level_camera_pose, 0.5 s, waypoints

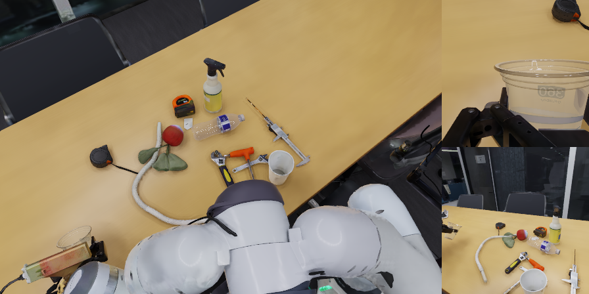R -397 957 271, -34 56 75, 91 1 41, 75. Camera 1057, 0 85 53, 100 0 0
R401739318466556575591501541075

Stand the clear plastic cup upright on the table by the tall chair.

R408729321478547585597500524075
